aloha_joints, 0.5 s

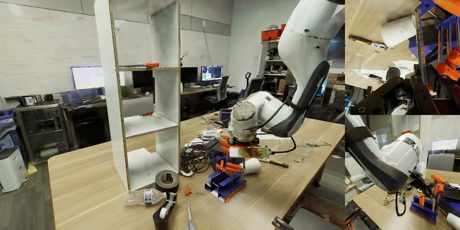R joints -29 13 3 -138 -111 153 128, 479 -280 237, 31 -63 -72, 80 58 -16, 11. Camera 75 429 627, 78 -55 -29, -58 -81 -1
[-0.510, 0.228, 0.053, -2.417, -1.933, 2.667, 2.236, 0.13]

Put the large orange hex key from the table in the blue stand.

[-0.542, 0.205, 0.036, -2.411, -1.931, 2.718, 2.303, 0.00]
